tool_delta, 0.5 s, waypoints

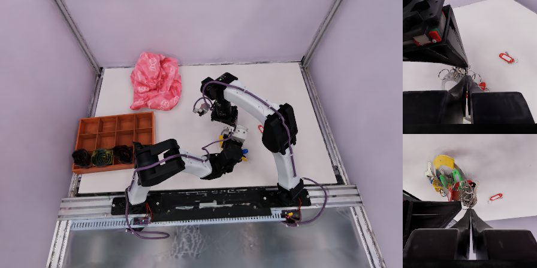R 135 828 475, 14 99 -5, 30 1 95, 3. L 140 841 444, 30 14 94, 95 5 -31, 2. Camera 947, 0 89 47, 100 0 0

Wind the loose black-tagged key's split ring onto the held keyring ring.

R496500502501500500497 L498499501506499527498
